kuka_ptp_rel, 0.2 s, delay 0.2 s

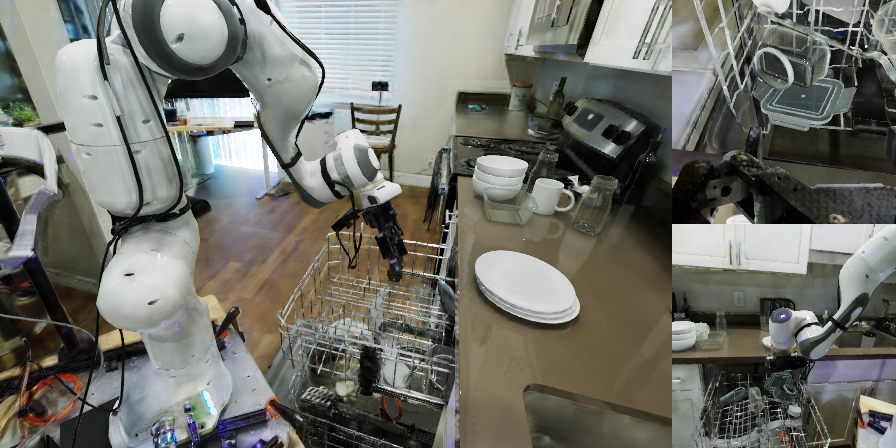R joints -23 1 25 -140 -51 140 96, 510 -65 7, 18 -50 -85, 81 56 -15, 85. Camera -25 -506 484, 52 71 -48, 81 -59 2

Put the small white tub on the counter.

PTP_REL {A1 -0.49, A2 2.20, A3 -0.91, A4 0.53, A5 3.01, A6 1.32, A7 4.51}
